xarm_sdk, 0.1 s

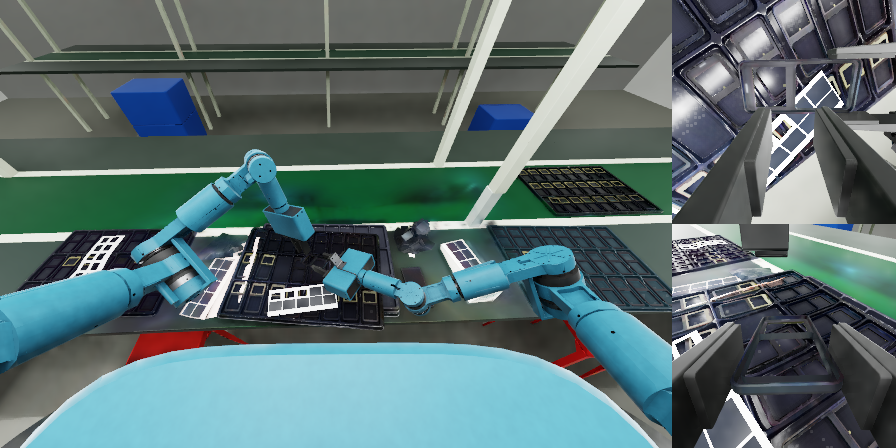R 457 43 141, 54 76 -37, 82 -58 0, 48. L 484 101 179, -20 -30 -93, -54 -76 36, 23. Base. Head 0 48. Camera 63 2 770, 66 -1 -75, -1 -100 0
right.set_servo_cartesian([457.2, 43.2, 140.5, 179.8, -68.1, 54.9])
right.set_gripper_position(566)
left.set_servo_cartesian([484.4, 100.6, 179.2, 158.9, -0.3, -35.2])
left.set_gripper_position(276)
base.move(0.0, 0.0, 0.0)
head.move(0.0, 48.0)

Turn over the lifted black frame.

right.set_servo_cartesian([452.1, 45.6, 138.7, 179.9, -67.8, 55.1])
right.set_gripper_position(494)
left.set_servo_cartesian([484.3, 100.5, 179.4, 158.9, -0.3, -35.3])
left.set_gripper_position(278)
base.move(0.0, 0.0, 0.1)
head.move(0.0, 47.9)
